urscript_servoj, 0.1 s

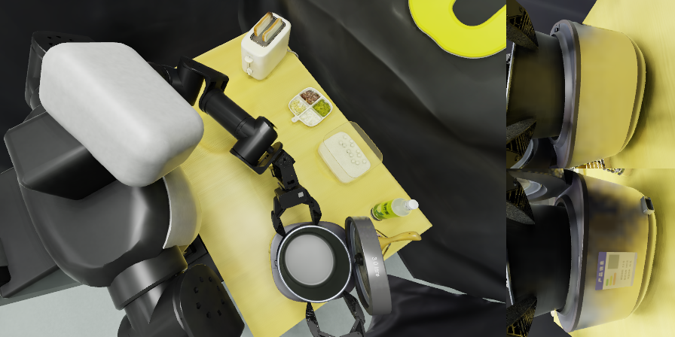R joints -33 -89 95 -69 115 63 -59, 248 -427 207, 24 84 -49, -97 25 -4, 90. L joints -49 13 -76 -97 -152 -33 31, 289 -263 199, -18 -82 -55, 97 -22 2, 90. Camera 153 -200 979, 15 24 -96, 85 -53 0
servoj([-0.5698, -1.5534, 1.6644, -1.2043, 2.0007, 1.0953, -1.0384]) # right
rq_move(6) # right
servoj([-0.8475, 0.2331, -1.3343, -1.6842, -2.6481, -0.5827, 0.5470]) # left
rq_move(8) # left

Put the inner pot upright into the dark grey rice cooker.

servoj([-0.5690, -1.4938, 1.6645, -1.1656, 1.9580, 1.0658, -1.0920]) # right
rq_move(21) # right
servoj([-0.8377, 0.2003, -1.3328, -1.6197, -2.6427, -0.5466, 0.5734]) # left
rq_move(22) # left
